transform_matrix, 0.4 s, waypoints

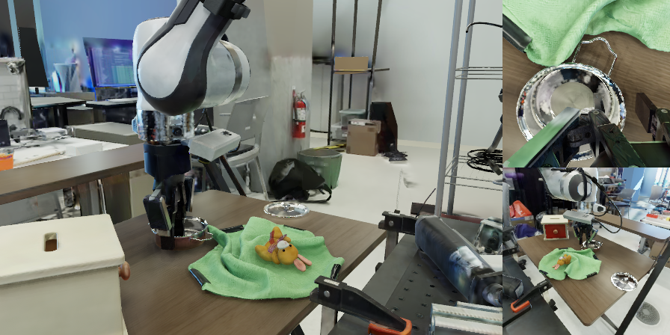R 662 67 26, -2 1 -100, -36 93 2, 34. Camera 161 548 315, 56 -79 -24, -82 -58 0
matrix: -0.931 -0.364 -0.025 0.662 -0.364 0.931 0.009 0.067 0.020 0.017 -1.000 0.026; gripper: 0.034

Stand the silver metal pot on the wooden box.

matrix: -0.930 -0.367 -0.004 0.667 -0.367 0.930 -0.001 0.070 0.004 0.001 -1.000 0.024; gripper: 0.000
